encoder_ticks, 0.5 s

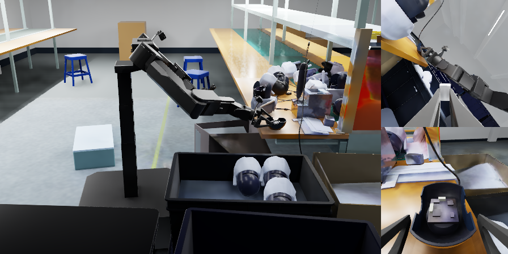R joints -50 41 71 -80 -81 -54 -7, 727 -350 44, 91 -31 -27, -32 -95 -1, 91. L joints 43 -39 -87 92 100 -31 23, 508 19 79, 47 -85 25, -58 -9 81, 12. Torso joints 121. Base. Camera 98 -2050 658, 12 93 -34, 99 -13 0
1482,2512,2851,1133,1126,1433,1964,91,2534,1605,1057,3100,3190,1699,2315,12,121,0,0,2048

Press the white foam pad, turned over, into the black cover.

1481,2507,2851,1145,1126,1438,1963,91,2534,1605,1057,3100,3190,1699,2315,5,121,0,0,2048
